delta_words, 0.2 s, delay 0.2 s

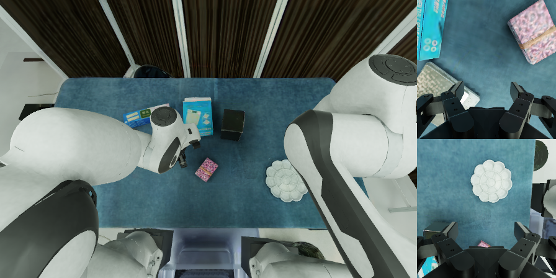R 257 552 198, 0 100 0, -4 0 -100, 85. L -113 809 263, 1 100 -1, 34 -1 -94, 70. Camera 870, 0 92 38, 100 0 0

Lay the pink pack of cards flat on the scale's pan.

L right 58 up 18 near 35 ccw 21 tipleft 1 open 13
